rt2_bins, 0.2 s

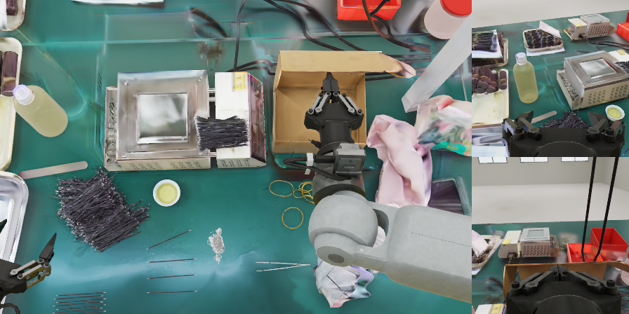R 546 -191 275, 92 -3 -38, -4 -100 0, 0. L 300 322 215, 78 -24 -57, -29 -96 -1, 89. Camera 171 -24 1212, 24 -1 -97, -3 -100 0

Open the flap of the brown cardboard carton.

0 150 127 133 128 128 128 255 128 128 128 128 128 128 0
